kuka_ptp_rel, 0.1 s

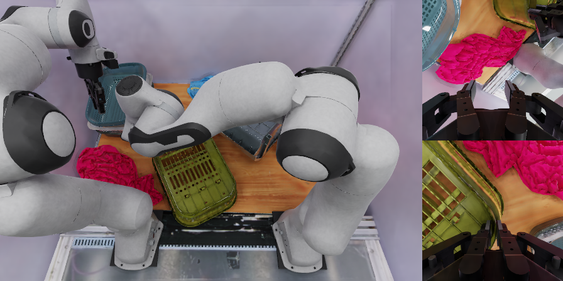R joints 59 13 5 -115 -6 134 -141, 274 247 205, 9 6 -99, 27 96 9, 7. L joints -10 -15 21 -127 11 84 12, 337 415 329, -47 3 -88, -69 -64 34, 42. Camera -161 10 953, 50 2 -86, 1 -100 -1

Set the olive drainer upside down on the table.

R: PTP_REL {A1 -0.18, A2 0.85, A3 -0.01, A4 0.84, A5 0.39, A6 -0.45, A7 -0.45}
R: GRIP(0.1)
L: GRIP(42.5)
